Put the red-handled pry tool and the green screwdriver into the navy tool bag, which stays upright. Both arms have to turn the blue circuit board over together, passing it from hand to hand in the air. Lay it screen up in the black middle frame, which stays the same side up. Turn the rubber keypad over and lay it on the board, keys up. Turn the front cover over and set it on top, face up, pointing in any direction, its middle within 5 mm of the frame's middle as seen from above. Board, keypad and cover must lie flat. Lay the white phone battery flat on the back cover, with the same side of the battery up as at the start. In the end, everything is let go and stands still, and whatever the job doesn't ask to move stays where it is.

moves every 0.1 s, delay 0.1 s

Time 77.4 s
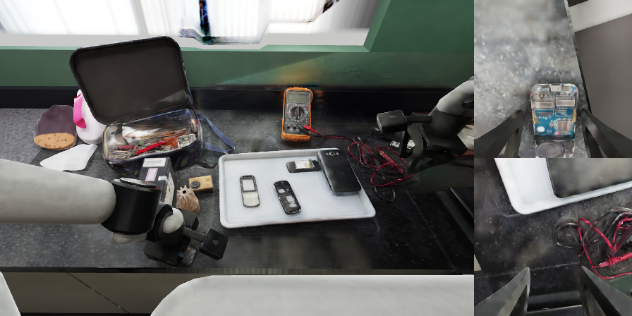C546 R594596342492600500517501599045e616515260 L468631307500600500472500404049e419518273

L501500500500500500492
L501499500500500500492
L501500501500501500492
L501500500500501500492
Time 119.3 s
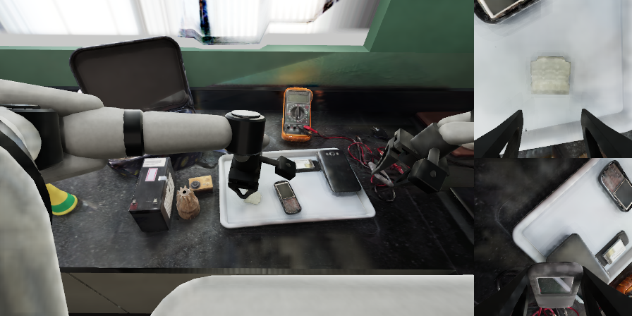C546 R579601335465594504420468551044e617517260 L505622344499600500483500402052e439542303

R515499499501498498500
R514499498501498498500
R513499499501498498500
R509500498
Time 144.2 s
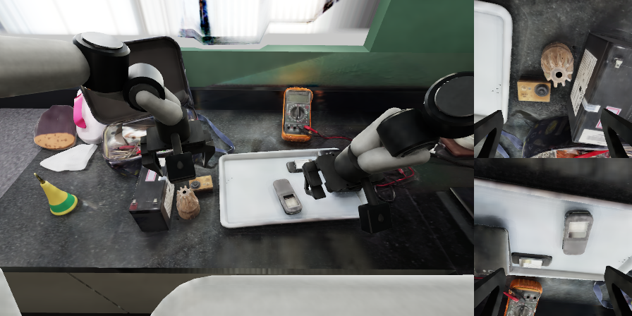C546 R547600330492595531403501474089e613516267 L471596338500600499404499472088e420513275

R501498500e498494498
R501498501
R501498502
R498498501
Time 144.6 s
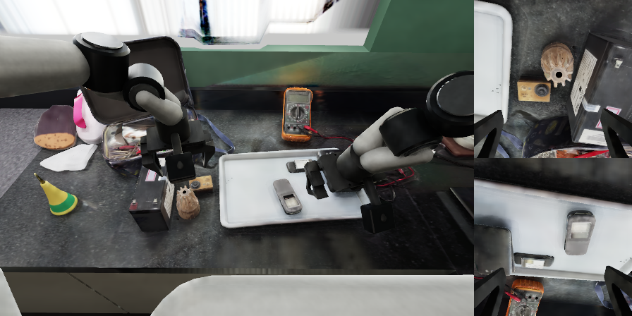C546 R547599331493595531403501474089e612515266 L471596338500600499404499472088e420513275

hold
hold
hold
hold
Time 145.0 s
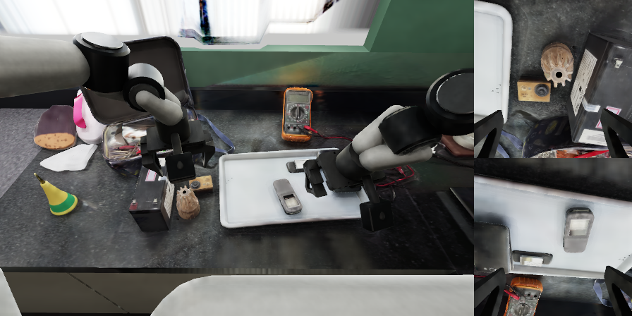C546 R547599330492595531404501474089e612515267 L471596338500600499404499472088e420513275

hold
hold
hold
hold
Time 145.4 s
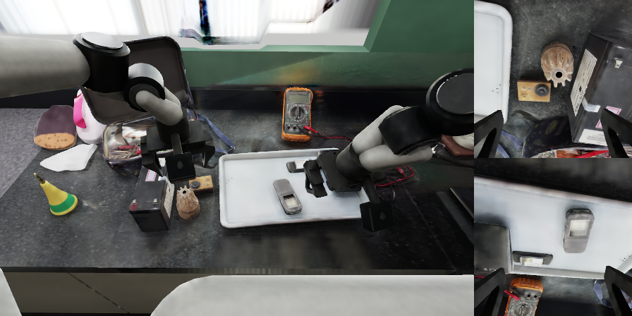C546 R547599330492595531403501474089e612515267 L471596338500600499404499472088e420513275

hold
hold
hold
hold
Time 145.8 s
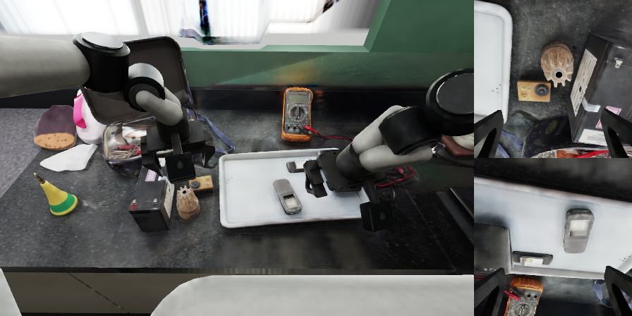C546 R547599330492595531403501474089e612515267 L471596338500600499404499472088e420513275

hold
hold
hold
hold
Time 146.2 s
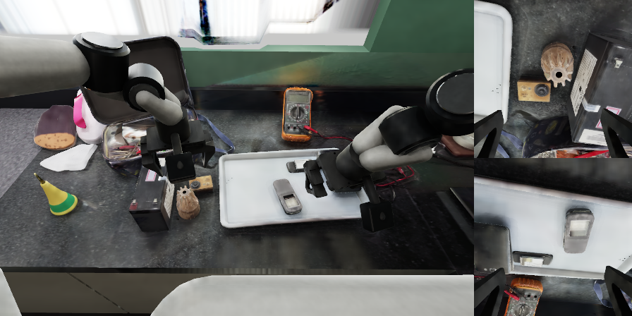C546 R547599330492595531403501474089e612515267 L471596338500600499404499472088e420513275

done
